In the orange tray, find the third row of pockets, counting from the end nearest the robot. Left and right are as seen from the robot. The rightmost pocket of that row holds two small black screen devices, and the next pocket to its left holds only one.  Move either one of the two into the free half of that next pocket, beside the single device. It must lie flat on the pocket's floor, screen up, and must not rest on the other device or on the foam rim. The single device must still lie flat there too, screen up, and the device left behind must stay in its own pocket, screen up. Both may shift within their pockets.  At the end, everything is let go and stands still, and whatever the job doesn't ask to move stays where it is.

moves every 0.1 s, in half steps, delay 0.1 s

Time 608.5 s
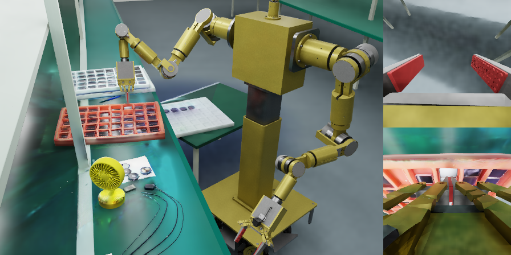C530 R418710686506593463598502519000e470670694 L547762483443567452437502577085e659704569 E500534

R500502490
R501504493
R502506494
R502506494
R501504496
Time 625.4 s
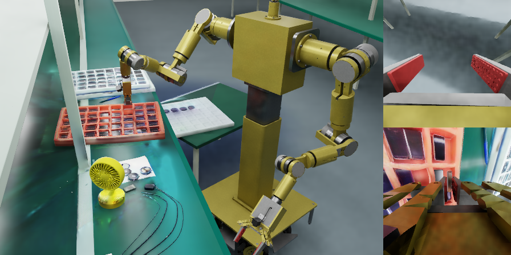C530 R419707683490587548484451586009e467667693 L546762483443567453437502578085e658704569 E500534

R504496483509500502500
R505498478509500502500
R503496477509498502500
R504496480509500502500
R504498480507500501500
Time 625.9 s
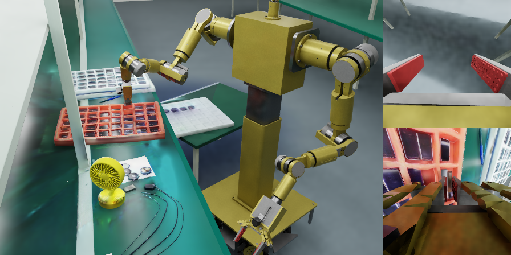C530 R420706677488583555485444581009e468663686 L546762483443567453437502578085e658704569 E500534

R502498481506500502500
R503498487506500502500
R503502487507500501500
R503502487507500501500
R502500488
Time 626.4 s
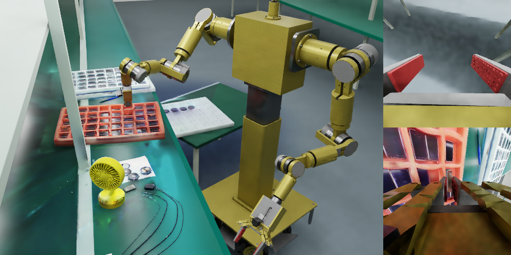C530 R421706673487579560486438578009e469659681 L546762483443567453437502578085e658704569 E500534

R500500490504500501500
R502502491
R504502493504500501500
R502500494
R501500493504500501500e491484498
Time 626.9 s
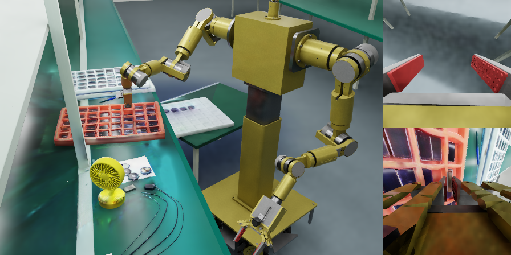C530 R421706671487576563487435575009e470656678 L546762483443567453437502578085e658704569 E500534

R501502493e488482498
R497498497
R500500497503500500500
R501502498
R500502500
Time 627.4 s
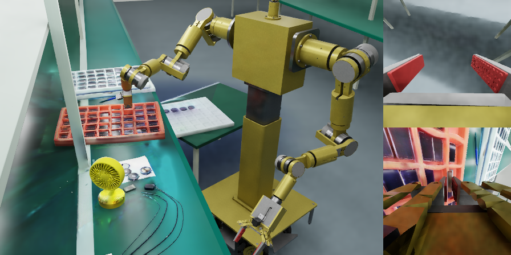C530 R421706670486574565487433573009e469653677 L546762483443567453437502578085e658704569 E500534

R499504502
R500504503
R500504503
R499506502e490498510
R499506502e487498510
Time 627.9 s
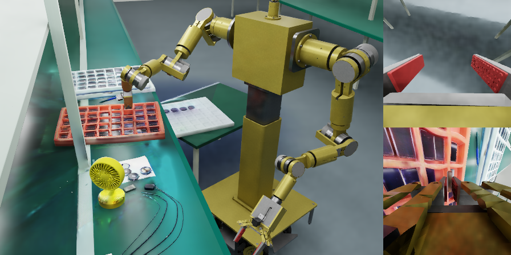C530 R421708670487574565486433573009e469653677 L546762483443567453437502578085e658704569 E500534

R496502505
R499502502
R500502500
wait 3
R500510500
R498520499500500503500
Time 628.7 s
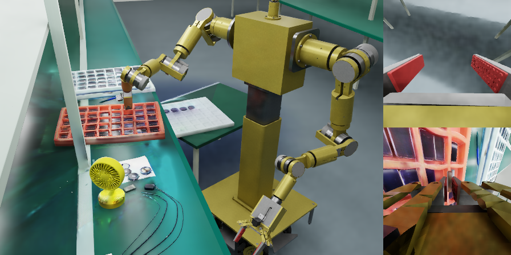C530 R421708670486575565487433573009e468653678 L546762483443567453437502578085e658704569 E500534

R500522500
R502520501
R500516500
R499514502
R500512503e491504511
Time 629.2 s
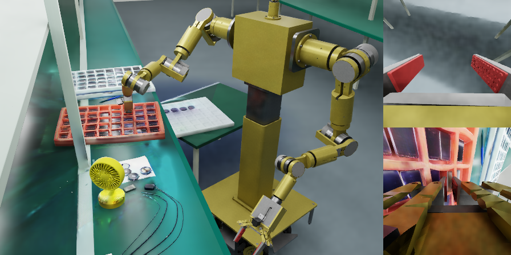C530 R421714670486574565487433573009e468654678 L546762483443567453437502578085e658704569 E500534

R499510504e490504512
R496504507
R499504504
R499504502
R500502503
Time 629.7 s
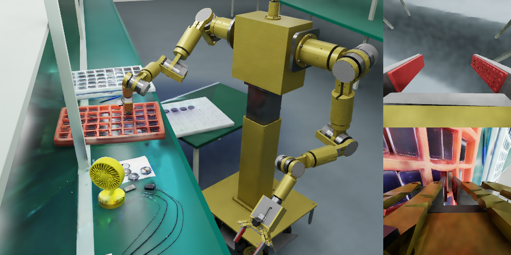C530 R421715671485574565487433573009e467655679 L546762483443567453437502578085e658704569 E500534

R499500504500500500514
R499498504500500500506
R500496500
R501494496
R502492494e492490501
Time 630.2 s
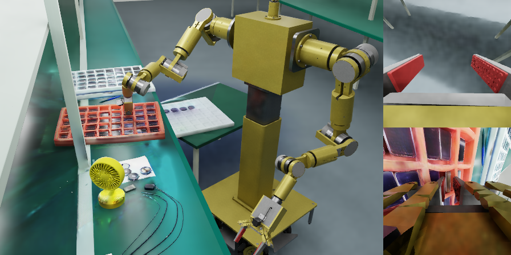C530 R420715671485574566487433573015e467655680 L546762483443567452437502578085e659704569 E500534

R502492491e492486501
R500488490
R502486488
R503498490484500497500
R503508490467500493500
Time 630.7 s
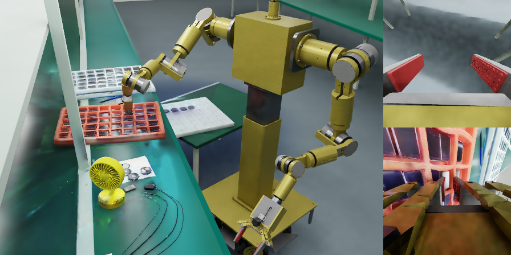C530 R421712668485576564487435575015e466653680 L546762483443567452437502578085e658704569 E500534

R500512500464500494500
R499512504464498494500
R497508510480498496500
R497504516
R498502512
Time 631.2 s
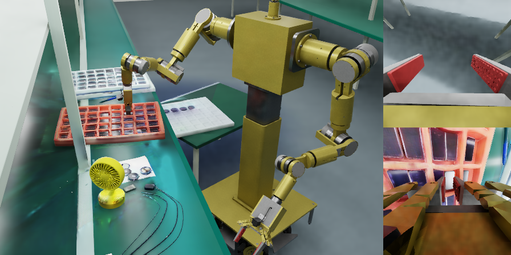C530 R421714669489590542484457589015e462663694 L546762483443567453437502578085e658704569 E500534

R497502510
R498500509
R500500503
R502500491
R504498483
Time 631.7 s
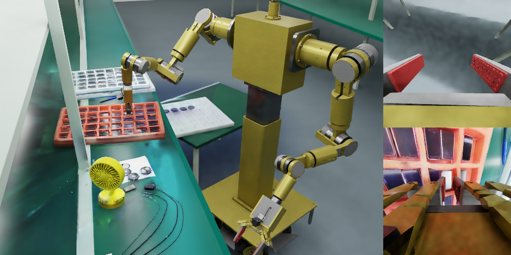C530 R421715671489590542484457589015e462664695 L546762483443567453437502578085e658704569 E500534

R503486487
R502476494
R501476496
R500476497500500500529
R501474498500500500530
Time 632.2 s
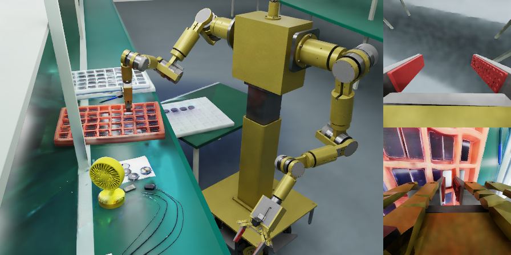C530 R421710669489590542484456589019e462661692 L546762483443567453437502578085e658704569 E500534

R501472498500500500521
R500472500500500500505
R500472500
R500472500
R498480499
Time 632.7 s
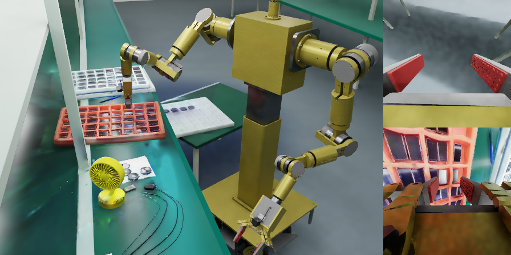C530 R421702669489590543485456588043e461657691 L546762483443567453437502578085e658704569 E500534

R498494499
hold
hold
hold
hold
